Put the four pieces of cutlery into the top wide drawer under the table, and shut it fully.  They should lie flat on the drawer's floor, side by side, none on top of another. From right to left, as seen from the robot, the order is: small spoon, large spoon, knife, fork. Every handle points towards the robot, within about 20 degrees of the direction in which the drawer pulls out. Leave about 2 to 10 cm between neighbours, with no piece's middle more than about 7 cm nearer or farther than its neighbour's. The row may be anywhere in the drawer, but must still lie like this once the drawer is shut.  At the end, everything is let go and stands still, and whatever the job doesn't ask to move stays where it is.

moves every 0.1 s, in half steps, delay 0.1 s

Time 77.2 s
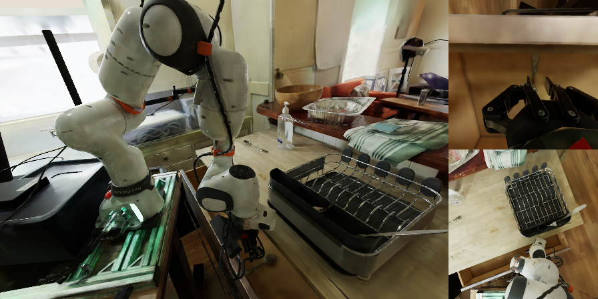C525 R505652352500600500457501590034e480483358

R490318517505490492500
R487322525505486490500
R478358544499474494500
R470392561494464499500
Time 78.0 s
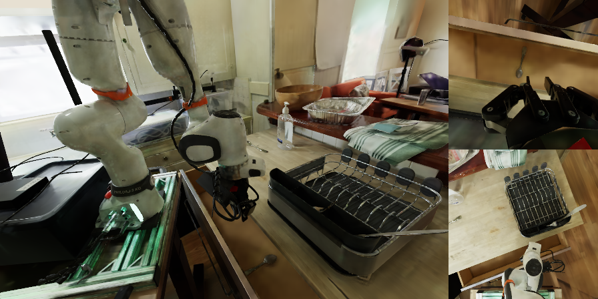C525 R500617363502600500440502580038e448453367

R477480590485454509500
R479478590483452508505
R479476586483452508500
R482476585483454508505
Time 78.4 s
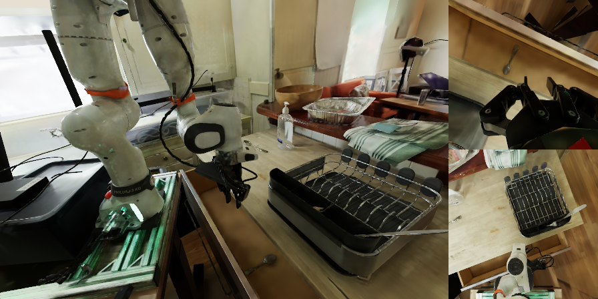C525 R494615376497600492423502564045e444451374

R481476587483454508500
R489478591485454509505
R497480596487452507500
R510482599491454505500
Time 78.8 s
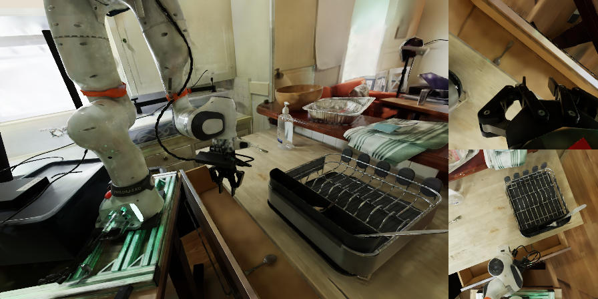C525 R489613389493599484410501545050e440450379

R520484602495454506500
R534488604501456506500
R542492605505458507500
R552498604509462507500
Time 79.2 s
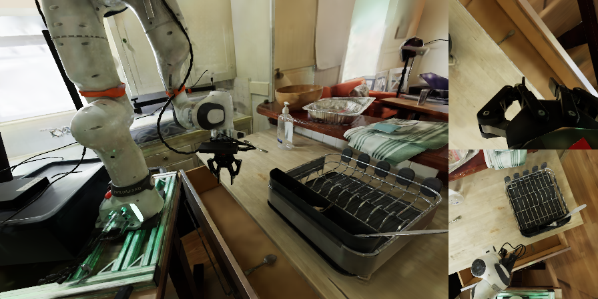C525 R489610402495598480403500525051e438449383

R558506604511466507500
R564512605515468508500
R568516605517470508500
R568518605517470508500
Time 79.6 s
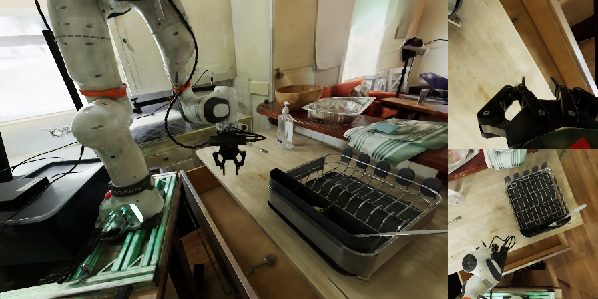C525 R495609414496599485401498510051e441451386

R570518605518472506500
R570518605520472506500
R572518606519472508500
R572518604521472508500
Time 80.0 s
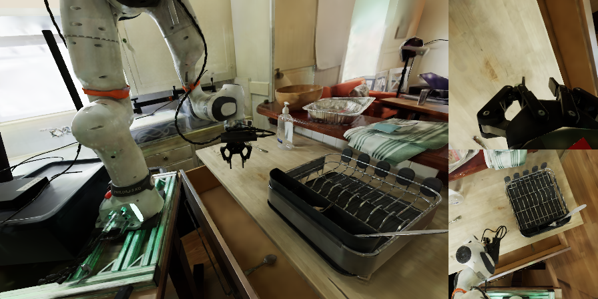C525 R502609427496600492400496497051e447453388

R572518604521472508500
R572520606521472508500
R570520605522472506500
R570520607522474506500
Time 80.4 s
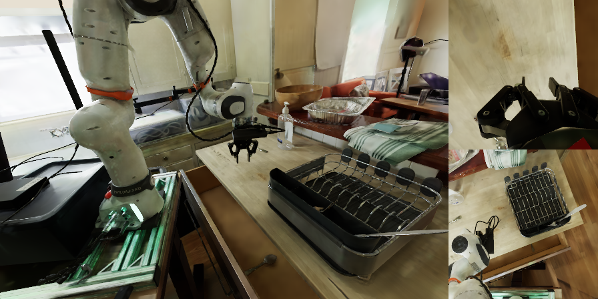C525 R511609439494600500401494484051e454457389

R570520609521474508500
R570520609521474508500
R572520610521474508500
R572520610523474508500
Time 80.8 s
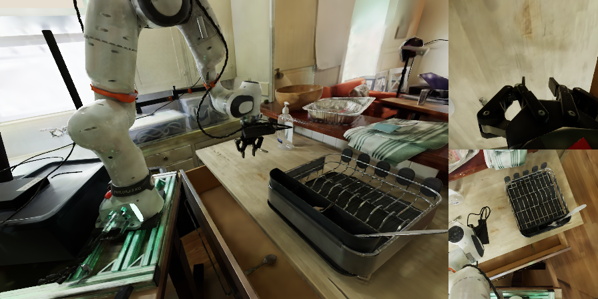C525 R518609451492599507404494472051e462463390

R570520609523474508500
R570520609523472508500
R570520609523474508500
R569522611525474509500
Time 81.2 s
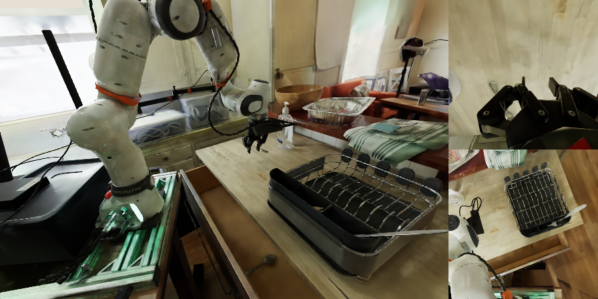C525 R526610463488598514408495460051e470469391

R570522609525474509500
R554522586520482506500
R550522579520484506500
R545522573518484506500
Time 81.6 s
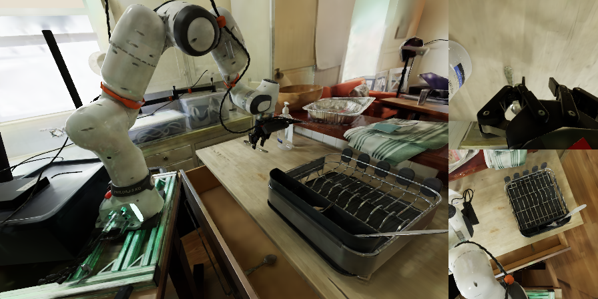C525 R534610475484597521413497450051e477477392

R543518571516484506500
R538518560514488505500
R533526550512490503500
R526534541510492503500
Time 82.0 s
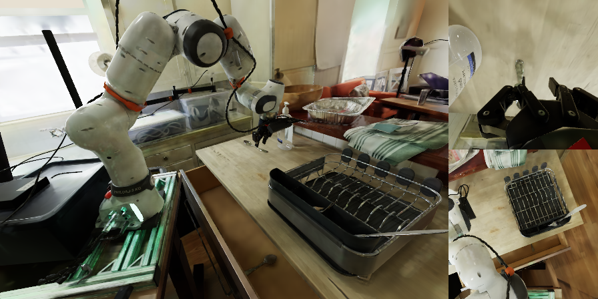C525 R538610481482595525417498445051e481483393

R521538536510492503500
R519538534508494503500
R517538534508494503500
R517536532506494503500
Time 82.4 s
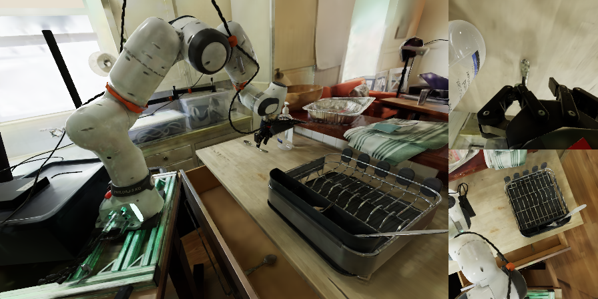C525 R540613483480594527418499443051e483487394

R517536532506494501500
R515532530504494500500
R514528525504494500500
R512524521
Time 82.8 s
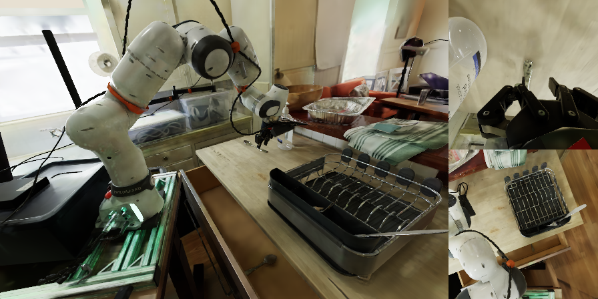C525 R540615485479594528418499442051e484490394

R512520519
R510520517
R510520517
R508518517
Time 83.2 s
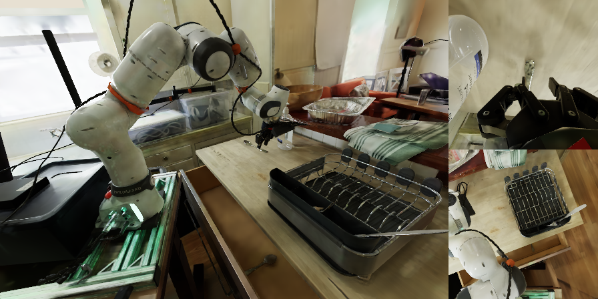C525 R541615486479594528419499441051e485491395

R507516511
R506510505
R504504498
R504498496
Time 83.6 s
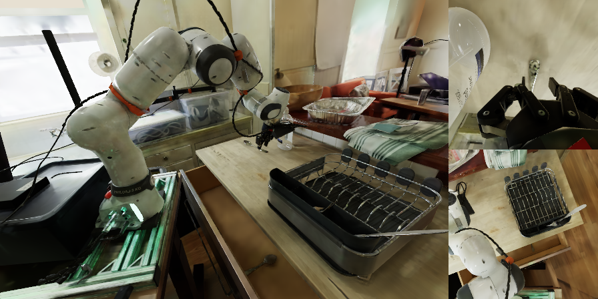C525 R542618488478593529420500440051e486494396

R503496494
R501496494
R498498496
R496498496
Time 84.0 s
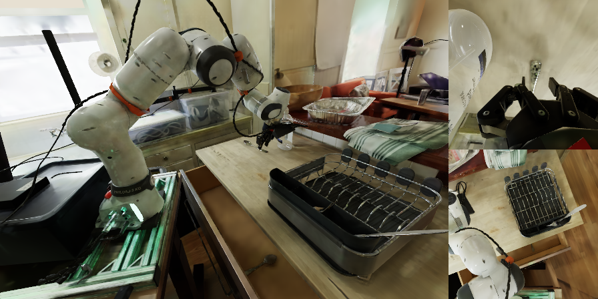C525 R542618488478593529420500440051e486495396

R496498496
R496498496
R496496496
R496496496
R496496496
R496496496
R496498496
R496498498
R496500498
hold
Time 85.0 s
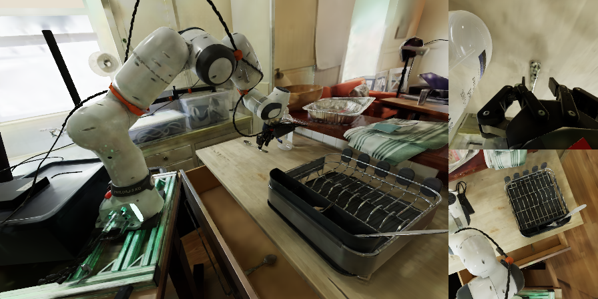C525 R542618488479593529420500440051e486494396

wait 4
R502506502
R504510504
R504512504
R503516506
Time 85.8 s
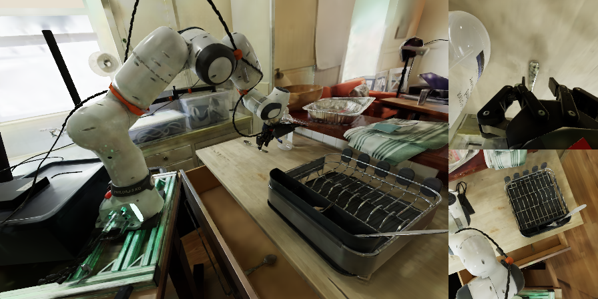C525 R542618487478594528420500440051e486494396

R503522510
R503522510
R505526513
R509528515
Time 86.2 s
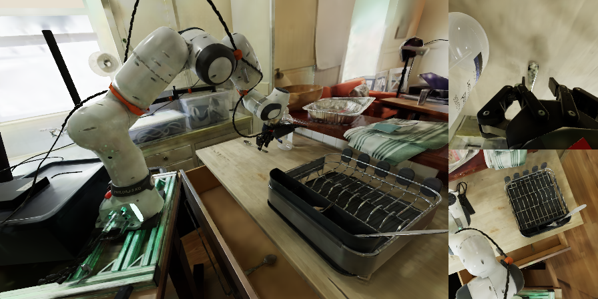C525 R542619487478594527420499440051e486494396

R510526517
R512526517
R514526517
R516526518
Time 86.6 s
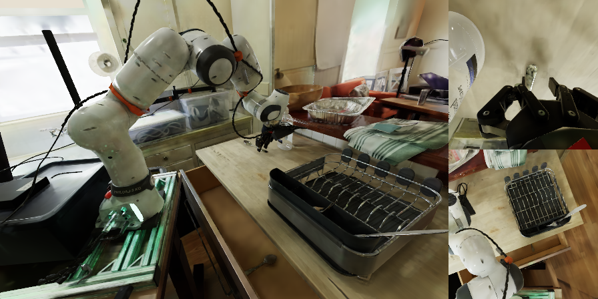C525 R541621486477594527420498440051e486495397

R516528520504504498500
R518528520504504498500
R518528520504504496500
R518528522504502496500
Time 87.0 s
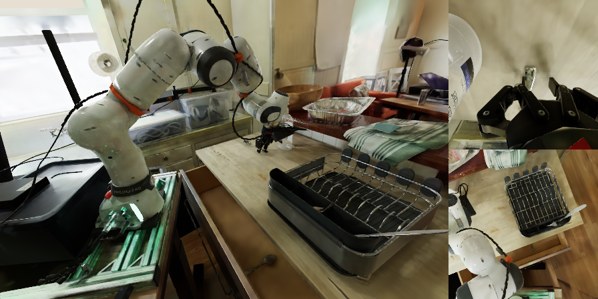C525 R540622486477594527420498440051e486496397

R518528522504502496500
R518528520
R518532520
R500500500500500500500
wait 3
R500498500500500500486
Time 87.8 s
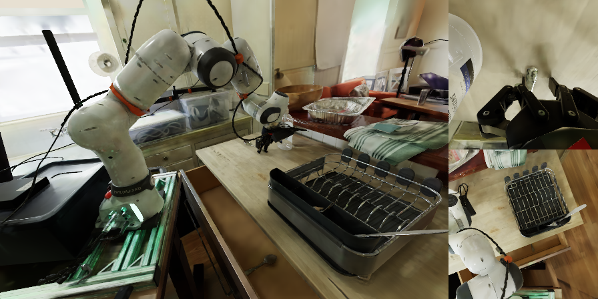C525 R541623487478594527420498440051e487496397

R500494500500500500486
R498494500500500500460
R496496500500500502461
R496498502500500502462
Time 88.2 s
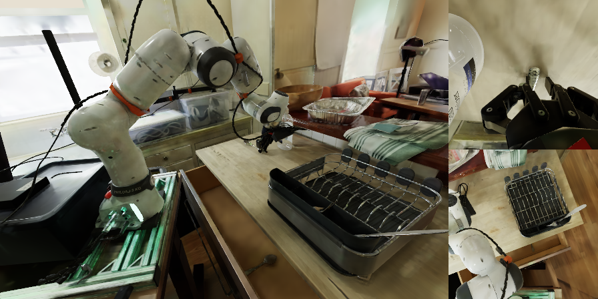C525 R541622486478594526420499440033e486496397

R496498502502500502471
R498500502502502502479
R498500502502502502479
R498500502502500502480
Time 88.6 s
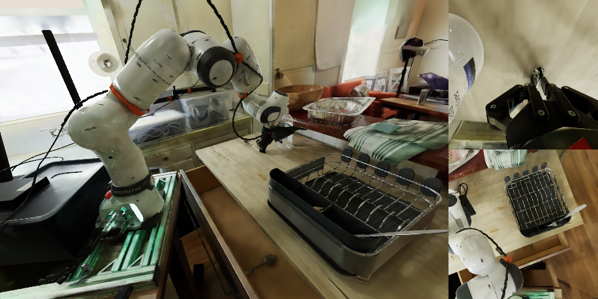C525 R541622486478594526420498440020e486496397

hold
hold
hold
hold
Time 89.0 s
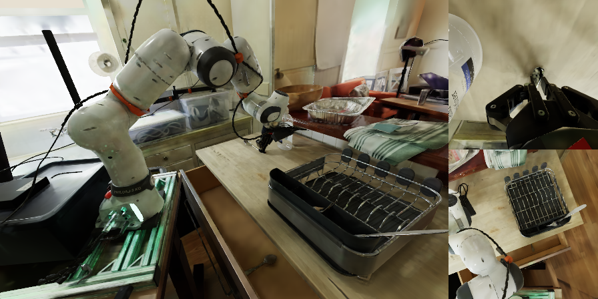C525 R540622486478594527420498440020e486496397

R502474502496500496490
R502446502493500493490
R502406500483502484490
R500372496472502475490
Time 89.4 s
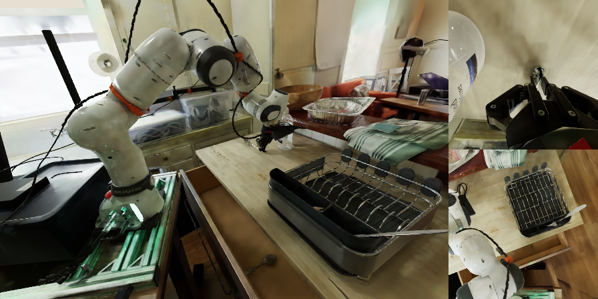C525 R541619487479594526420498440020e486494397

R497394494476502480490
R493426491481502484490
R495466485489502491490
R502494480492502495490
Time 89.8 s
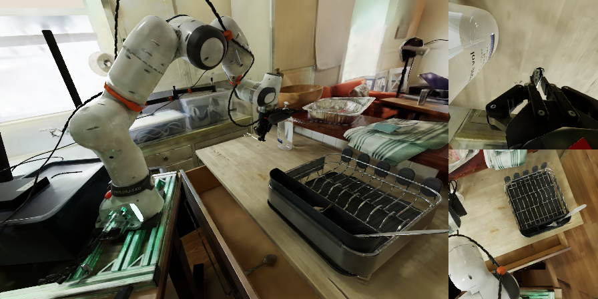C525 R540605489486597518420500440020e480484399

R506506482494502497490
R507504489494502495490
R504498496
R502494504
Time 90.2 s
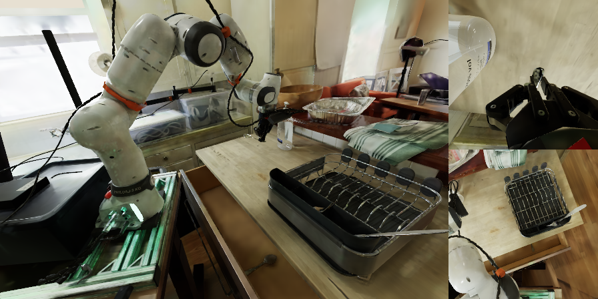C525 R541606486487598516419499441020e479483399

R501492506
R502494504
hold
hold
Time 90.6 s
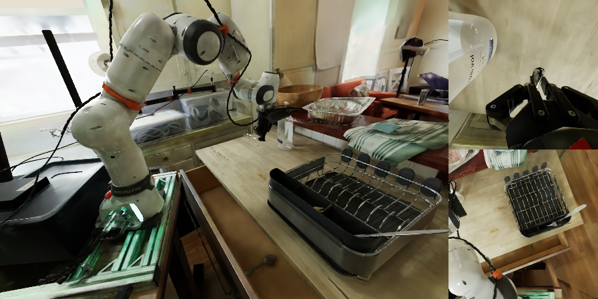C525 R541604486489598514419499441020e478482400

R502504498
hold
hold
hold
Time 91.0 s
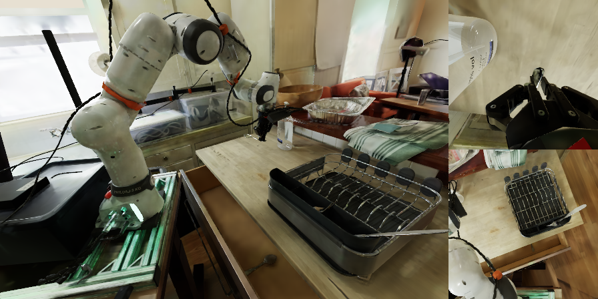C525 R541605486489598514419500441020e477482400

hold
R486502477
R473504451502502504490
R461506426500504504490
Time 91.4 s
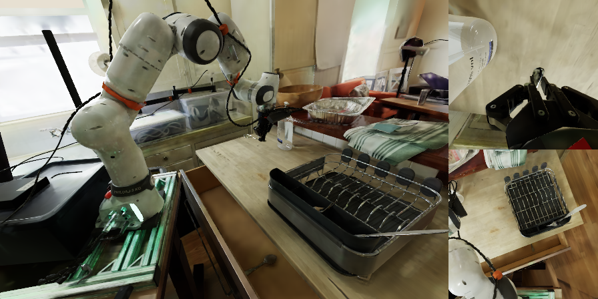C525 R541605485489598514419500441020e477481399

R452500413500504504490
R447496410500504504490
R440492412502504504490
R438490414502502504490
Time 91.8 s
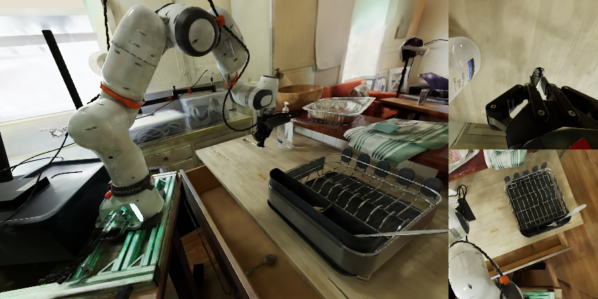C525 R536608473489598513417498444020e475476394

R438490414502502504490
R440490414502502504490
R442492414
R444492416502502504490
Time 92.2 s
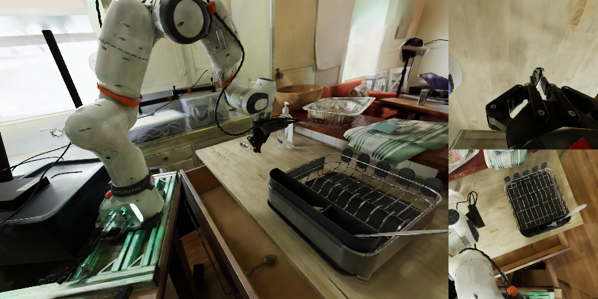C525 R529609459487598512415496447020e471470388

R444492416
R446490418502502504490
R448490420
R450490421502500502490
